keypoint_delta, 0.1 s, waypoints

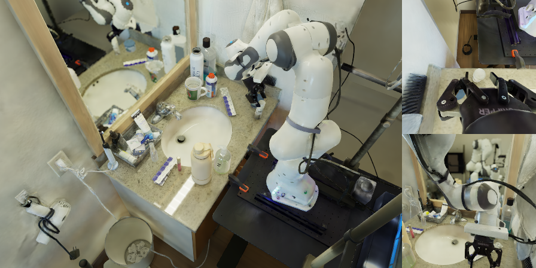R 312 1073 992, 50 81 -30, -53 2 -85, 67. Camera 1193, 0 81 59, 100 0 0

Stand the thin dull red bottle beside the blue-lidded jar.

R458466465500501500496498492
